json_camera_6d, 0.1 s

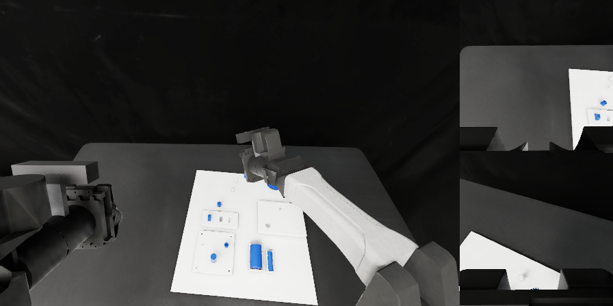R 62 70 644, -28 -5 96, 93 -25 26, 13. L -239 132 391, -5 -19 98, 100 1 6, 27. Camera 632, 4 -63 -77
{"right": {"position": [0.062, 0.070, 0.644], "rotation": [-0.226, -0.967, -0.119, 0.932, -0.251, 0.263], "gripper": 0.013}, "left": {"position": [-0.239, 0.132, 0.391], "rotation": [0.018, -0.983, -0.185, 0.998, 0.008, 0.055], "gripper": 0.027}}

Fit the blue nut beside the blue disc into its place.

{"right": {"position": [0.042, 0.073, 0.658], "rotation": [-0.245, -0.962, -0.124, 0.921, -0.270, 0.279], "gripper": 0.000}, "left": {"position": [-0.239, 0.132, 0.391], "rotation": [0.018, -0.983, -0.185, 0.998, 0.008, 0.055], "gripper": 0.027}}
